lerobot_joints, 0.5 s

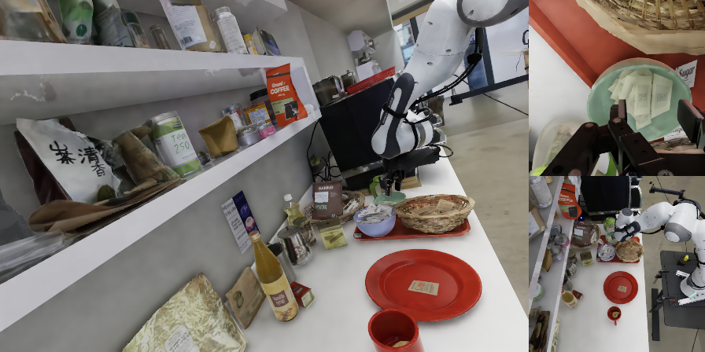R joints -19 35 -14 -113 22 163 -16, 563 -382 101, 24 -15 -96, 55 83 0, 52. Camera 391 630 548, 57 -80 -21, -80 -48 -36
{"j1.pos": -19.2, "j2.pos": 35.3, "j3.pos": -14.3, "j4.pos": -112.7, "j5.pos": 21.9, "j6.pos": 162.8, "j7.pos": -16.4, "grip.pos": 59}

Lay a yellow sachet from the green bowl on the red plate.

{"j1.pos": -20.7, "j2.pos": 37.9, "j3.pos": -13.0, "j4.pos": -110.8, "j5.pos": 22.2, "j6.pos": 163.9, "j7.pos": -18.1, "grip.pos": 59}
